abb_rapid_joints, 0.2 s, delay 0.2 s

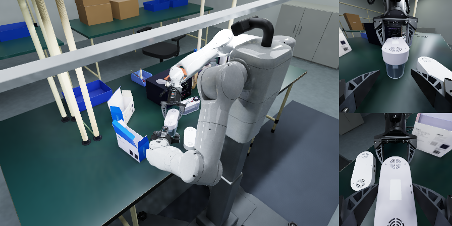R joints -6 -82 -38 -64 52 -9 50, 360 87 77, -35 48 -80, 81 59 -1, 70. L joints 119 -51 -83 -95 -19 -13 -39, 306 160 40, 55 -75 -38, -81 -59 0, 89. Camera -356 752 867, 59 -53 -61, -67 -74 0
T_ROB_R: MoveAbsJ [-6.3,-81.9,-37.9,-64.0,52.0,-9.0,50.3], vmax, fine, tool0;
T_ROB_R: g_MoveTo 70.2;
T_ROB_L: MoveAbsJ [119.2,-50.8,-83.2,-94.9,-18.7,-13.2,-38.6], vmax, fine, tool0;
T_ROB_L: g_MoveTo 89.3;

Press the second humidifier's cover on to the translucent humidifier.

T_ROB_R: MoveAbsJ [-6.4,-82.5,-38.0,-63.1,51.8,-9.8,51.2], vmax, fine, tool0;
T_ROB_R: g_MoveTo 56.2;
T_ROB_L: MoveAbsJ [111.6,-55.9,-77.7,-91.4,-14.4,-10.5,-36.3], vmax, fine, tool0;
T_ROB_L: g_MoveTo 80.4;
